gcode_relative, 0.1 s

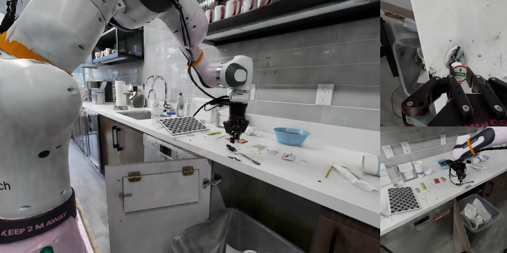R 676 51 59, -2 1 -100, 99 -15 -3, 26. Camera 12 -422 280, 63 74 -21, 76 -64 3

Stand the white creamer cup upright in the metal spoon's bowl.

G91 G1 X0.3 Y-0.2 Z-0.2 A0.0 B0.0 C0.0 S25.2
